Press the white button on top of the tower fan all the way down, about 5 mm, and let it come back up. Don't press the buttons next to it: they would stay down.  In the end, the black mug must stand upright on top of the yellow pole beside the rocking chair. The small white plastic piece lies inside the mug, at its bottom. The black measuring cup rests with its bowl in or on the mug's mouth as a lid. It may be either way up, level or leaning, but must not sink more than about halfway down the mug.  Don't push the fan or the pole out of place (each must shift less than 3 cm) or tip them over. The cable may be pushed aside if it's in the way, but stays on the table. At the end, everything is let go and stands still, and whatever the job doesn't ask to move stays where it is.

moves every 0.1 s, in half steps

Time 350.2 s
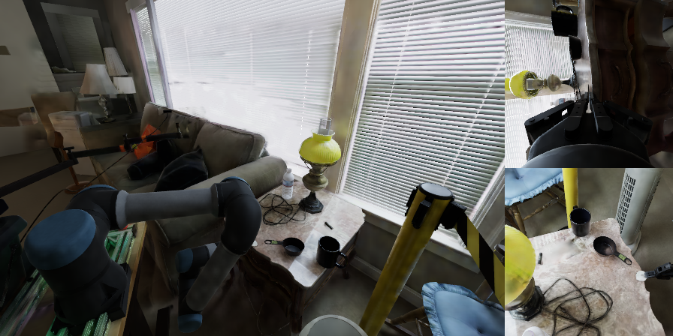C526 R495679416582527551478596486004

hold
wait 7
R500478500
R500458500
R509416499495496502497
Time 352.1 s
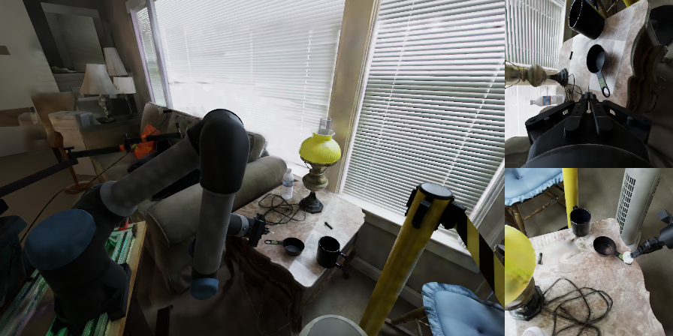C526 R515657414559564549467575442003

R575462481447466530497
R594458477437462532497
R577462481447468528497
R597454478436462534497
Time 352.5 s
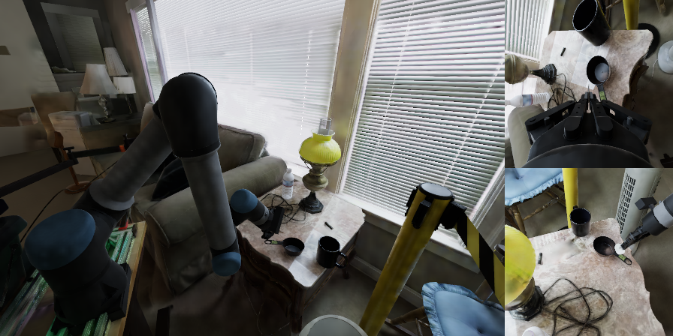C526 R525653411543582538468554422003

R578460484449468528497
R599450479435460534497
R620440475424452540497
R641432468408444547497
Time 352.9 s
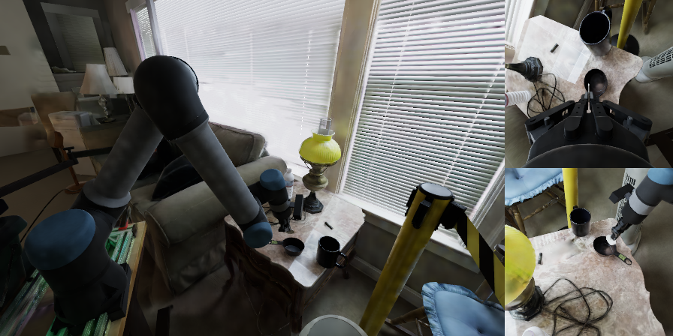C526 R537648409526595520476527407003

R664428464405442551497
R680426461402442552497
R682448462423452542497
R681468464442464532497
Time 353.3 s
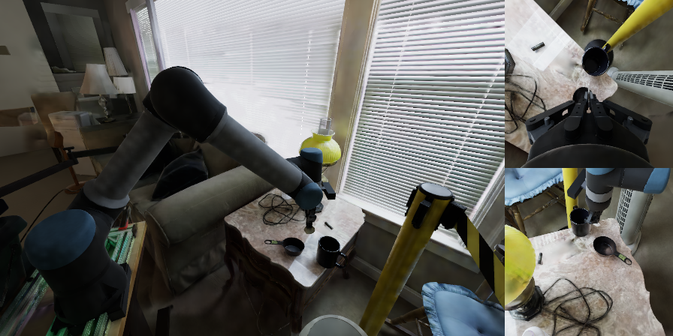C526 R557641405506599487496487401003

R649488471465478521497
R616502479481488512497
R576510485491494507497
R546512489497498503497
